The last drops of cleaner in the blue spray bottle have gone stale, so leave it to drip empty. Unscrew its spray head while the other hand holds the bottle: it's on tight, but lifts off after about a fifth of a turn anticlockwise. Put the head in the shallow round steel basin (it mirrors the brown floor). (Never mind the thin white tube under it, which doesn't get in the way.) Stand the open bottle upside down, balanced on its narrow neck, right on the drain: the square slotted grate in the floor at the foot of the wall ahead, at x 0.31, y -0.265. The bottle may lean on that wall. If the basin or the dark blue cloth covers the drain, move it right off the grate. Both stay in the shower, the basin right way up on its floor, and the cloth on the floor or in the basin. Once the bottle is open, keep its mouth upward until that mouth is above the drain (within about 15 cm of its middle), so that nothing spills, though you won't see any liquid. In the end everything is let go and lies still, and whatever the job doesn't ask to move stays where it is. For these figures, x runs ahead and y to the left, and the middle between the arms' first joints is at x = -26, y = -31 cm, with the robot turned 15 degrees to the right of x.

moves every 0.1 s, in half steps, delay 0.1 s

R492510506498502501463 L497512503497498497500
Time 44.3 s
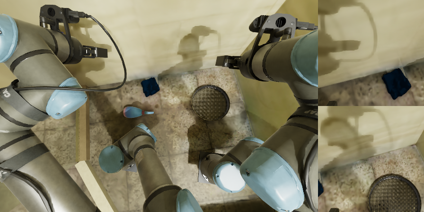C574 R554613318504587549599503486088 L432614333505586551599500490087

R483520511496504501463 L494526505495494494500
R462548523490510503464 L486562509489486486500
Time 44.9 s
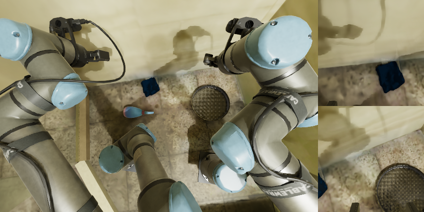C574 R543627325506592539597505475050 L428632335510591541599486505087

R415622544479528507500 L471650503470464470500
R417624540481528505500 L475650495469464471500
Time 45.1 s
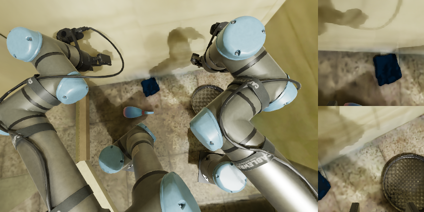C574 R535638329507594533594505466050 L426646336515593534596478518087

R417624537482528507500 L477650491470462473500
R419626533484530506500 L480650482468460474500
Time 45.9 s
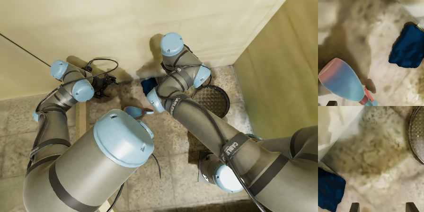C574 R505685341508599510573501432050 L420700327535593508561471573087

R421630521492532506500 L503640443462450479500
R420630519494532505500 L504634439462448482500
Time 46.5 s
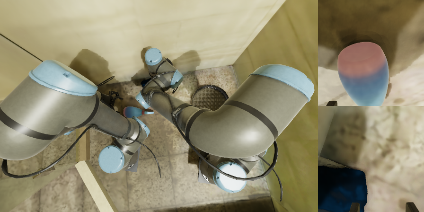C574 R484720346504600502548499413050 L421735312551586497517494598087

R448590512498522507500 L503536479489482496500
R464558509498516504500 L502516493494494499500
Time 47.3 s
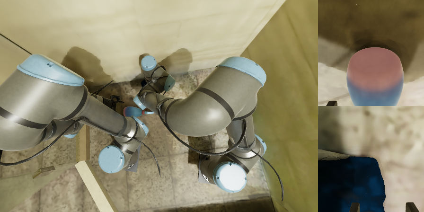C574 R474737348500600500535500406050 L422741309553585496507500600087

hold
R500512500 L503508500
R500522500 L507514496
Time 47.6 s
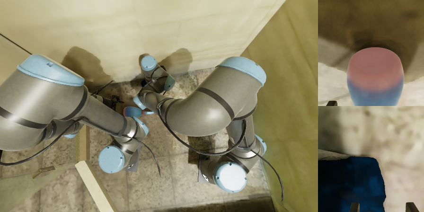C574 R474737348500600500535500406050 L422741309553585496507500600087

R501552502 L518530493500498497500
R504572502 L526542491
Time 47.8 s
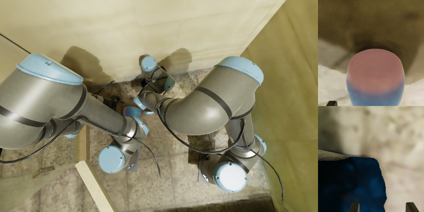C574 R474739349500600500535500406050 L422743309553585496507500600087

R504588502 L525544492
R504588502 L522534495
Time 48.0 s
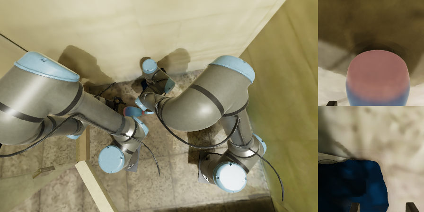C574 R474747349500600500535500406050 L425747308554584496506500600087

R504572502 L519526498
R503554503 L519526498
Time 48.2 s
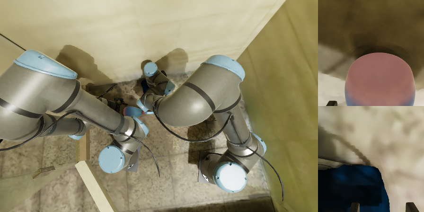C574 R474754349500600500535500406050 L426750308554584497506500600087

R501532502 L517526499
R498522501 L519526498
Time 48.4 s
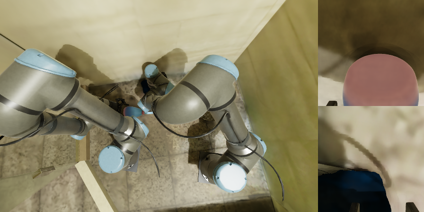C574 R475759349500600500535500406050 L428752307554584497506500600087

R498514501 L520524499
R498514501 L519524498
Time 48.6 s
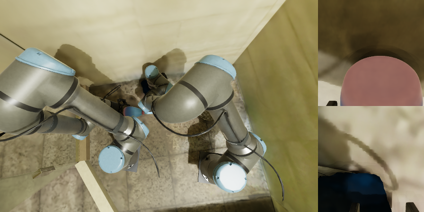C574 R475761349500600500535500406050 L429755307554584497506500600087

R500512500 L516520500
R500510500 L513518500
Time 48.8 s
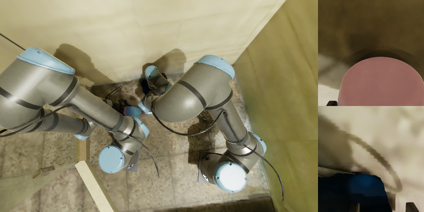C574 R475762349500600500535500406050 L431757307554584497506500600087

R500504500500498500460 L508508501500500497460
R500502500500498500460 L504504499500500497460
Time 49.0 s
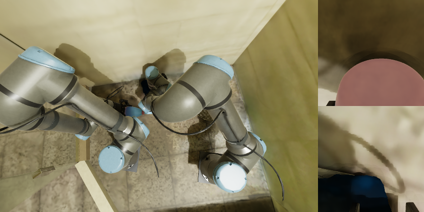C574 R475763349500600500535500406050 L432758307554584496506500600087

R498500501500500500460 L500498500500500500460
R498500501500500500467 L500500500500500500460
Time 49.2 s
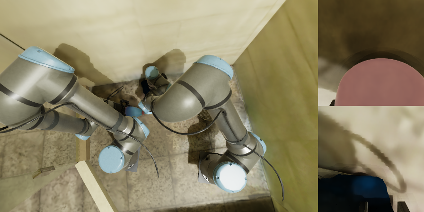C574 R475763349500600500536500407027 L432758307555583496507500600082

R500500500500500500480 L500500500500500500460
R502500499499500498490 L500500500500500500460
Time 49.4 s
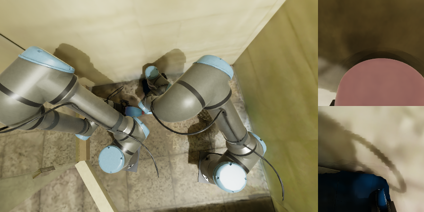C574 R474763349500600500536500407010 L432758307555584496507500600081

R502500499499500498490
R502500499500500500490
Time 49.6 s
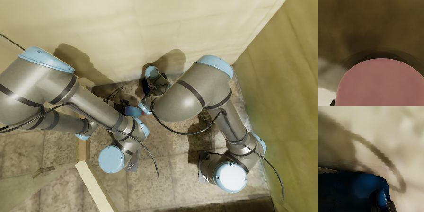C574 R475763349500600500536500407010 L432758307555583496506500600081

hold
hold
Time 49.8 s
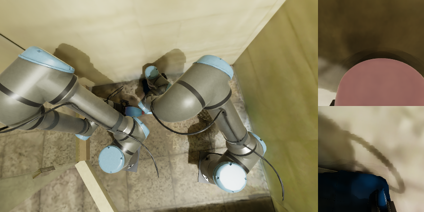C574 R475763349500600500536500407010 L432758307555584496506500600081

hold
hold
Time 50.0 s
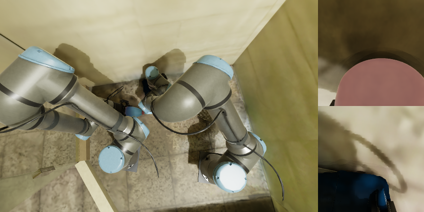C574 R475763349500600500536500407010 L432758307555584496506500600081

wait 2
R498488501 L500492500
R498478501 L500484500
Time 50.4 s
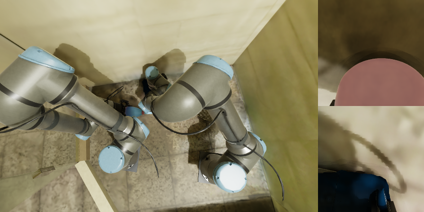C574 R475763349500600500536500407010 L432758307555584496506500600081

R509466495 L503472500
R521464488 L503466500
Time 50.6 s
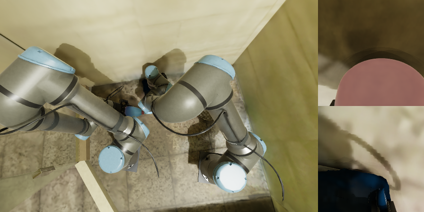C574 R475761349500600500536500407010 L432757307555584496506500600081

R551474471 L501460502
R572490459 L500460503
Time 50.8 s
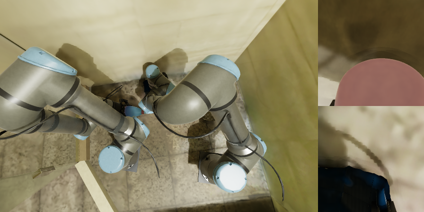C574 R477757348500600500536500407010 L432753307554584496507500600081

R590498449 L501460504
R590498449 L504462505
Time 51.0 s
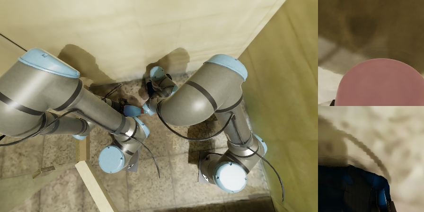C574 R484757344500600500536500407010 L432750307555584496507500600081

R593498449 L505462506
R593500449 L504462507
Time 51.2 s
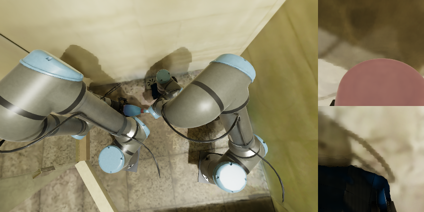C574 R493757339500600500536500407010 L433746308555584496507500600081

R590500452 L502460509
R586498453 L502460509
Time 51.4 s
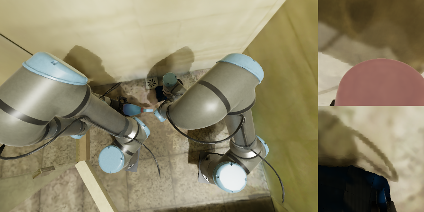C574 R502757334500600500536500407010 L433743308555584496507500600081

R566506464 L502460509
R550514472 L502462509
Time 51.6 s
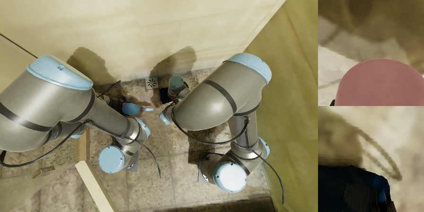C574 R509757330500600500536500407010 L433739309555584496507500600081

R524522485 L503462510
R514524491 L506462513
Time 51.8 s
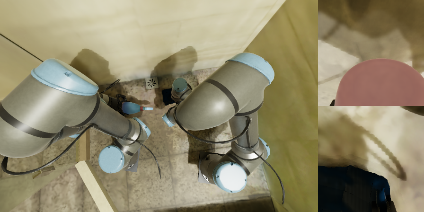C574 R513758328500600500536500407010 L433735310555584496507500600081

R503516497499500498530 L508464516501498502490
R502508499499500498530 L511466520500496503490
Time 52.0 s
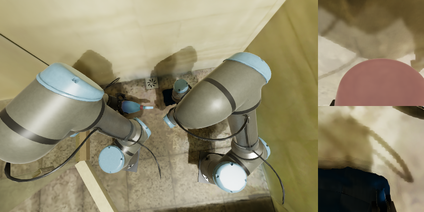C574 R514760327500600500536500407010 L434732311554584496507500600081

R500502500500500500530 L518472524501494504490
R500502500500500500519 L523476528502494506490
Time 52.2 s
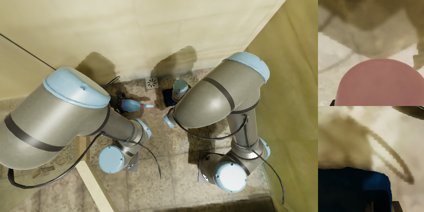C574 R514760327500600500536500407027 L435729313554584497505500600081

R500488500500500500507 L536492540503490510490
R502474499 L547504547503486513490
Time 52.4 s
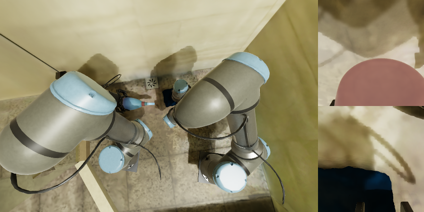C574 R514760327500600500536500407040 L437727315552586499503499600081

R510440502500504503510 L565514560506480516490
R521418503500506503510 L575516566510476515490
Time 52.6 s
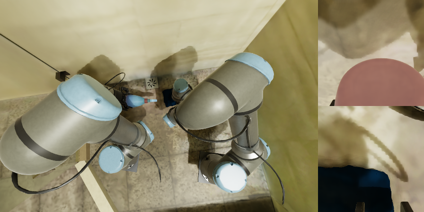C574 R514757327500600500536500407040 L442728320547588503498498600081

R559404511501514507509 L584510571513474510490
R588408516502520512500 L586502569515474506490
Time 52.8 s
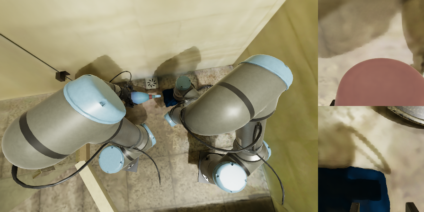C574 R517749328499600500533500406050 L449729327542590509491494599081

R615412520503528516500 L589490567518476500490
R615414520503530516500 L589482564520476499490
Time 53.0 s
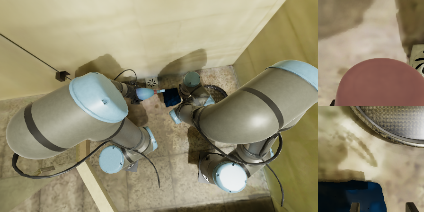C574 R526741329495600500526502404050 L456729333540590518483489598081

R613410527504530517500 L589472561521478493490
R607406529507528518500 L590468558521480491490
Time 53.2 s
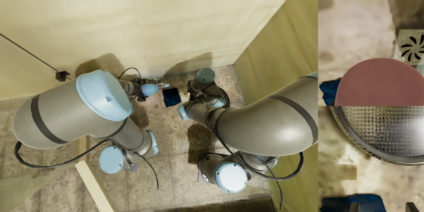C574 R536733331490599502517504401050 L464727339538588527475482595081

R599396538510524518500 L590460553523482487490
R591392544511522517500 L589456551521482485490
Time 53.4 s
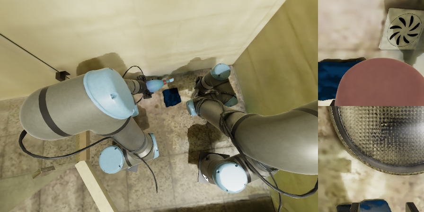C574 R546724334485599505508506400050 L473724344539585535469476592081

R577384553513518515500 L589450546520484481490
R570382557513516513500 L588448544521484478490
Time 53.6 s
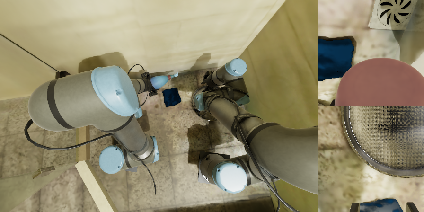C574 R554714338480597510500510401050 L481719349541580543462472588081

R558376558513510510500 L589444538521486475490
R552374561513506510500 L589442536521488475490
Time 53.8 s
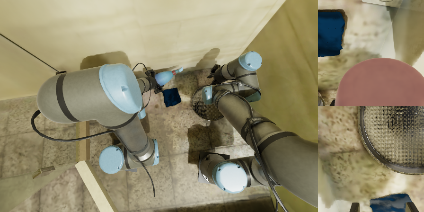C574 R560704344477596515495514401050 L489714353544574551456468584081

R538368559512502508500 L589438530520490471490
R533366559512500505500 L588436526520492468490
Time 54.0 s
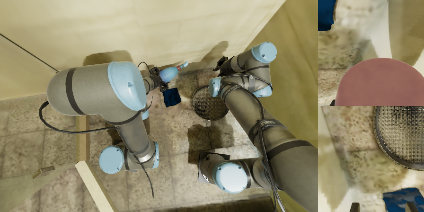C574 R565692349474595519493518402050 L497709356548566557450467580081

R522362555510496502500 L588434518519494466490
R515360553510492502500 L590432514519496466490
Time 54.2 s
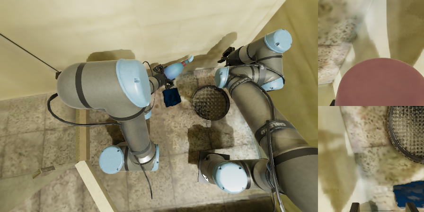C574 R567680354473594522493521402050 L505703359553557563445467576081

R500358547507488499500 L587430508518496462490
R492358540507486496500 L586428504520498458490
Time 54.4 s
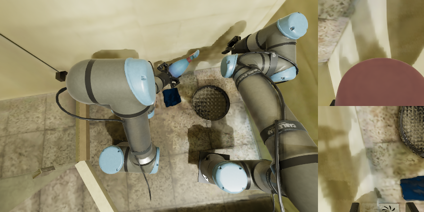C574 R569667359471593524496524403050 L513696360558547567440469574081

R477358529505480493500 L584426495519502454490
R468358521505476493500 L585426490519506454490
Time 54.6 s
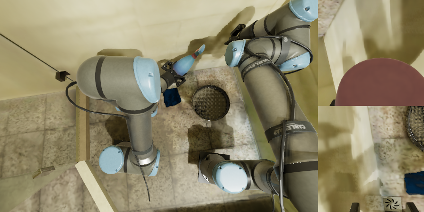C574 R568654363472593524501525403050 L521689360563534570436473571081

R453360505501470489500 L582426480518510449490
R442364493500466484500 L579428474520512445490
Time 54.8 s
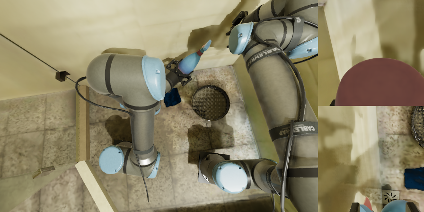C574 R564641364472593523509526404050 L529682359568520570433478571081

R431376469495458478500 L570434463520516442490
R424386451492452475500 L564440458521518444490
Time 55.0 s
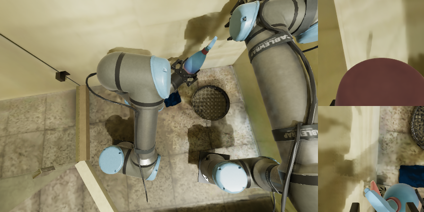C574 R559629363475595519522525406050 L536675356573502568433486573081

R429408429489446470500 L548456455518520449490
R435424418487442469500 L538466455517520455490
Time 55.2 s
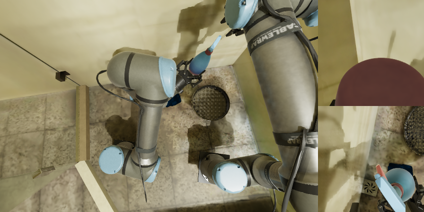C574 R552619358480597512538519410050 L541669352576484563435492576081

R455450420487450472500 L524480460512518464490
R467464431488456473500 L518486465511516470490
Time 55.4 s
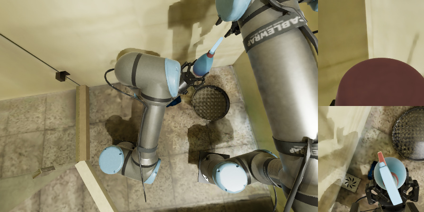C574 R546613350489599505556511418050 L545666348577471557440497580081

R483480451492472481500 L509494477508512481490
R489486468495480488500 L506498485505508488490
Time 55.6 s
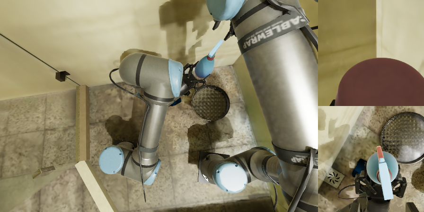C574 R544610345496600501566503425050 L546665345576462552443499582081

R497494487499492496500 L502502493502504496490
R498496494
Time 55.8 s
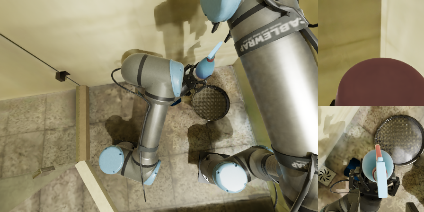C574 R543609342499600499570500429050 L546664344576459550445500584081

hold
hold
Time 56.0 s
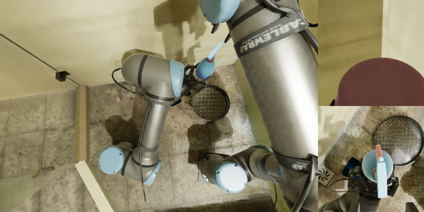C574 R543609342500600499571499429050 L546664343576458549446500584081

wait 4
R501512502
R504526502498498501500
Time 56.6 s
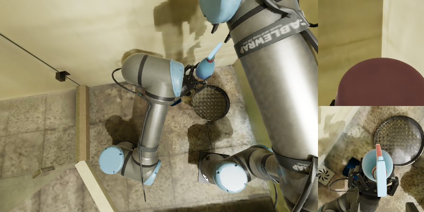C574 R543609342500600499571500429050 L546665343576458549446500584081

R507558502500494503500
R511578501499490506500
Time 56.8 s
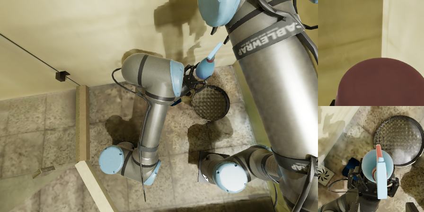C574 R543612342500600499571500430050 L546665343576458549446500584081

R508578501501492504500
R507564502500494503500
